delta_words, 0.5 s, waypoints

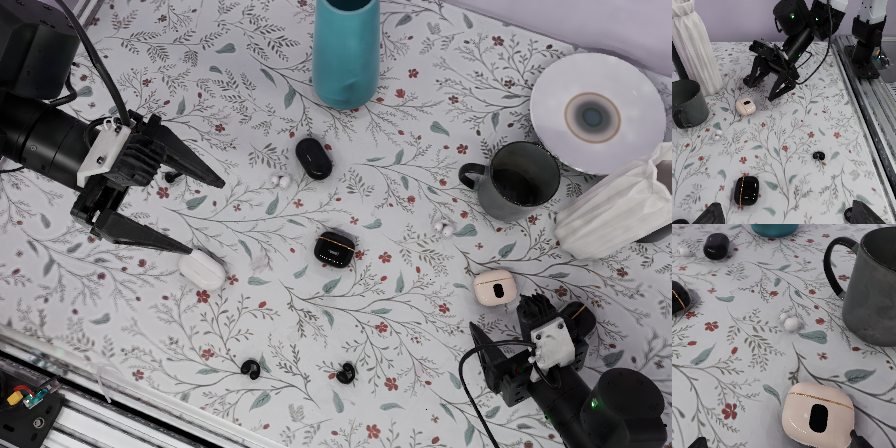R 208 694 75, -39 46 80, 90 0 43, 71. L -129 489 149, 85 38 -35, -38 -1 -92, 65. Camera 757, 0 96 27, 100 0 0

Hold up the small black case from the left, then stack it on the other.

R left 188 down 7 away 57 tipaway 2 cw 41 close 1 L right 0 open 1
